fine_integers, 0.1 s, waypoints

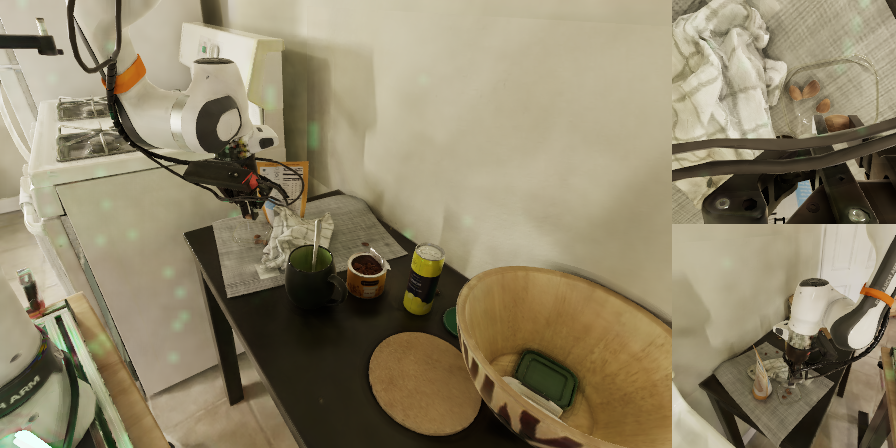R 463 209 95, 16 7 -98, -49 87 -1, 21. Camera 105 -426 519, 61 59 -53, 72 -70 5
46346,20858,9471,-7514,28705,481,2104

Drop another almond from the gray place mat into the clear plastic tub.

46873,22333,6328,-6743,28462,657,62
